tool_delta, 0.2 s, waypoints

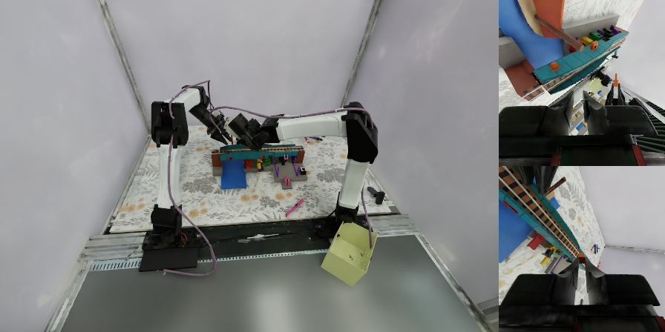R 35 502 696, -8 49 87, 39 -79 47, 12. L -96 548 750, 69 72 -8, 72 -68 14, 21. Camera 707, 0 69 73, 100 0 0

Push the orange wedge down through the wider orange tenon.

R507497521509494527488 L498500500500499500501
